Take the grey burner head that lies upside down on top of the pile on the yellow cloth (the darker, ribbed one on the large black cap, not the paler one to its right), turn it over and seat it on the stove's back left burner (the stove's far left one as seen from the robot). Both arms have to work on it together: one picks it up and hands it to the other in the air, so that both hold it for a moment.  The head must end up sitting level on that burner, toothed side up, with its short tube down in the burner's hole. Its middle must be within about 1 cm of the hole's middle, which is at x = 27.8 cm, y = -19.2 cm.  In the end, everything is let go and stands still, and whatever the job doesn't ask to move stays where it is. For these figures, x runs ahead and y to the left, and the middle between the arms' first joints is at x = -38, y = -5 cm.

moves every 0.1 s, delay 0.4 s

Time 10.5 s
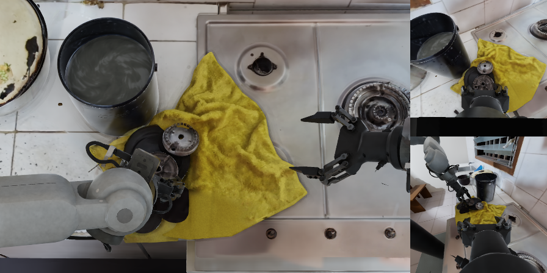C572 R538763334421557521528503596090e633682241 L479792330514589543590506458075e383700287

R489504501495499509500 L507489506498494482490
R489503501495499509500 L507489507498494482490
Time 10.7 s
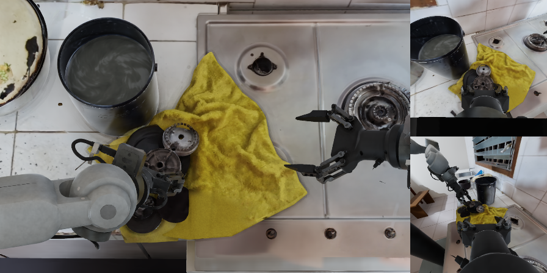C572 R536763335417551520528507596090e632682244 L481787330524587542592493461075e378699282

R488502501496500510500 L506490508498494482490
R489503500496500510500 L507490508498494482490
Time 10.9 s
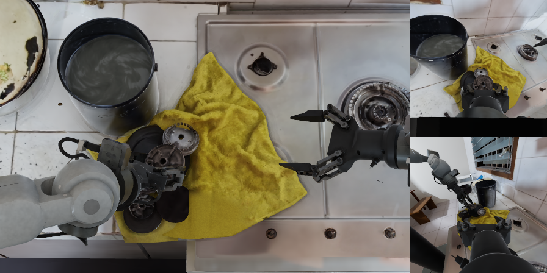C572 R534763335413545520527511596090e631682247 L483784331535584542591480464075e373700277

R489504500496499510500 L506491507498494482490
R488503501496499510500 L506490507498494482490e492513481
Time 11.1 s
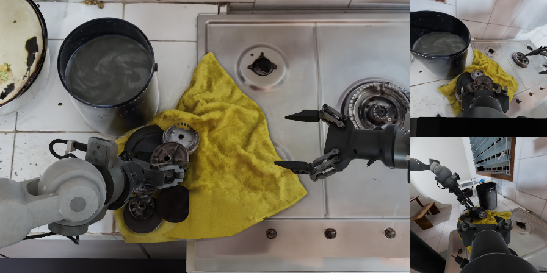C572 R532762336410539518526516595090e630683250 L485781332545579542589467468075e370701273

R488503501496500510500 L506491507497494482490e494514483
R488503500496500510500 L506491508497494481490
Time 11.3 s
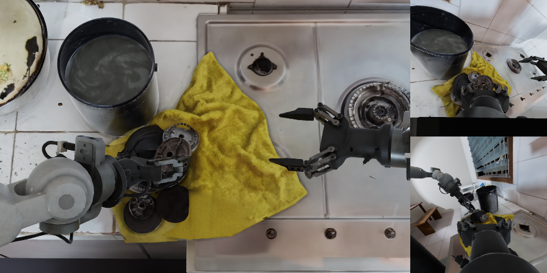C572 R529762336407532518525520595090e629684254 L487779333553573543585454472075e368702269

R488503500496499510500 L505491508498494482490
R488503500496499510500 L505492508498494482490
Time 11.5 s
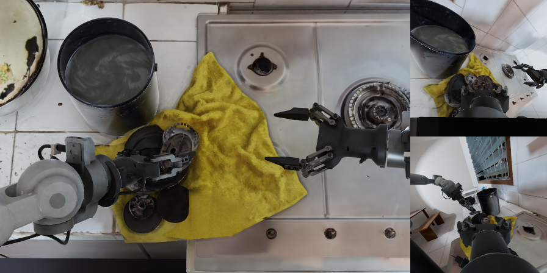C572 R527762337405525517523524594090e627685258 L489776335561566544578443476075e366703265

R488503501496500510500 L506491507498495482490
R487503500496500510500 L505492507497494482490
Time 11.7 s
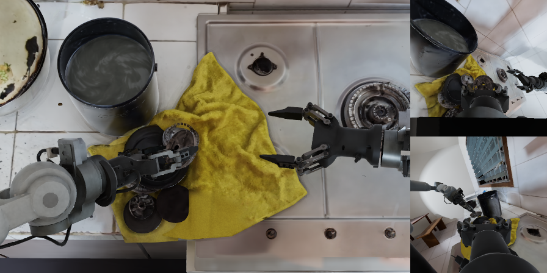C572 R525762338403518517522528593090e626688261 L491774336568557545570432480075e365706262

R487503500496499510500 L506491507497494482490
R487502501496499510500 L507492506498495482490
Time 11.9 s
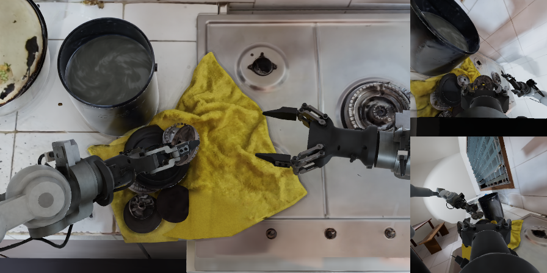C572 R523761338402511516519532593090e624690264 L493772337574548547561422484075e364708260

R487502501497499510500 L507491507498495482490e506522496
R487502500497499510500 L507492507497494482490e507525496
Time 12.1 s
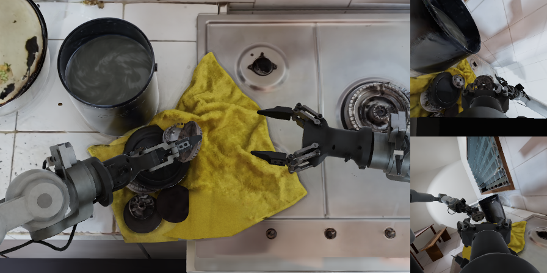C572 R520761339402504517517536592090e622693267 L495769338578539549550414487075e364710259

R487502501496500510500e491527505 L507491507497494481490
R488502501496500509500e492527502 L507493506498495483490
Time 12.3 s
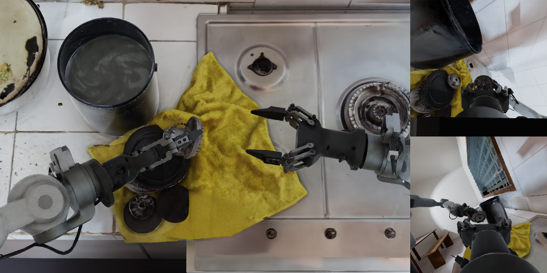C572 R518761339401497517514539591090e620697270 L496767339581528552538408491075e365712259

R491501500497500509500 L505495506498496486490
R492501500498500507500 L504495505499497489490
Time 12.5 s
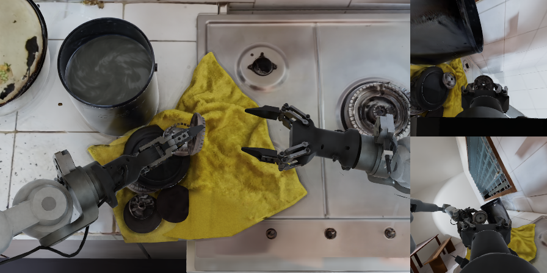C572 R516761340402490517511542590090e618701272 L498764341582518554526404493075e366716258

R495502499499499503500 L501498503500498494490
R496501499499499503500 L501498503499498495490
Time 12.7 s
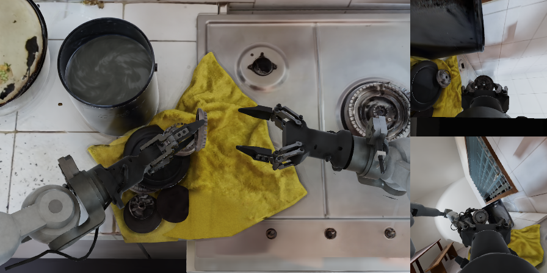C572 R513761341403484517508545589090e616706274 L500762342582508557513401496075e368721258

R496500501499500504500e498514496 L502496504499498494490
R494501499498500504500e498516495 L504496503499498493490
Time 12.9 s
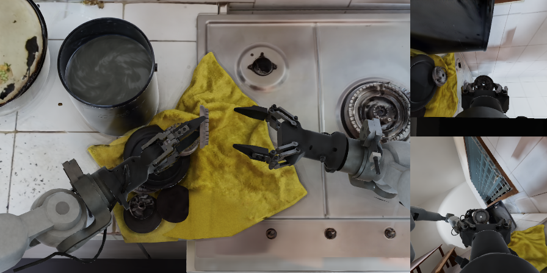C572 R512761341404478518506547588090e615709274 L501761342581501559503400497075e370724258

R496500500498500504500 L503497503499498493490
R496501500498500504500 L503497503499498493490
